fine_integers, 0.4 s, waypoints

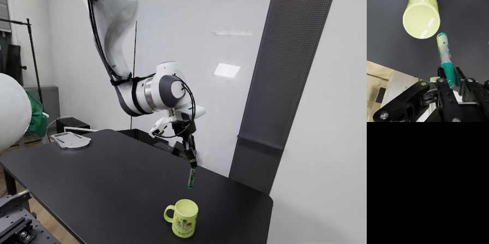R 520 -163 255, 14 -34 -93, 90 43 -2, 17. Camera -14 -370 573, 85 43 -29, 48 -87 13
51955,-16300,25544,14986,23844,-3141,1704

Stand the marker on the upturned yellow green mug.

47875,-17778,24286,15183,23854,-2844,33
